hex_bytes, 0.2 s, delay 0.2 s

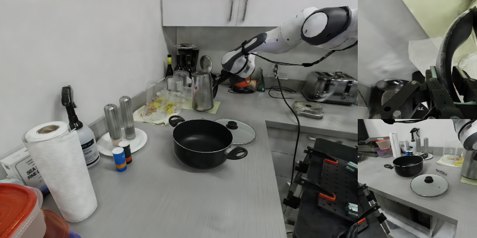R 246 358 1149, -41 77 49, -77 -1 -64, 27. Camera 492, 0 48 88, 100 -1 0

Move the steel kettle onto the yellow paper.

83C8068498087FD800FE9
